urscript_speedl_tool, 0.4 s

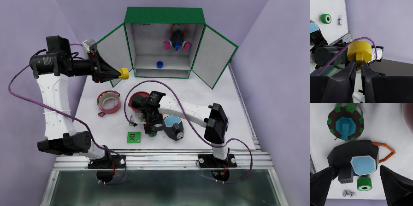R 17 734 292, -4 100 2, -21 -3 98, 81. L -148 421 369, 88 31 36, 34 -94 -3, 9. Camera 850, 0 87 49, 100 0 0

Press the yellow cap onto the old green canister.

speedl(in_tool([0.050, -0.015, 0.076, 0.07, -0.08, -0.11]), a=5) # right
rq_move(0) # right
speedl(in_tool([-0.003, 0.001, -0.001, 0.00, -0.01, 0.00]), a=5) # left
rq_move(255) # left
